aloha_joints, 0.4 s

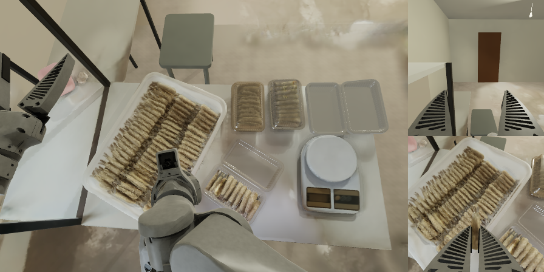R joints 13 -34 -110 -101 147 -26 -51, 313 2 143, 35 19 -92, 27 -96 -9, 14. L joints 67 0 0 -133 0 67 0, 468 232 426, 99 0 -11, 0 -100 0, 119. Base. Camera 240 -123 755, 29 10 -95, 8 -99 -8
[1.161, 0.000, -0.005, -2.325, -0.005, 1.173, 0.003, 0.99, 0.230, -0.588, -1.914, -1.758, 2.569, -0.457, -0.898, 0.12, 0.000, 0.000, 0.000]

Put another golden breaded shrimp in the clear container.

[1.161, 0.000, -0.005, -2.325, -0.005, 1.173, 0.003, 0.99, 0.220, -0.730, -1.954, -1.985, 2.730, 0.030, -1.093, 0.11, 0.000, 0.000, 0.000]
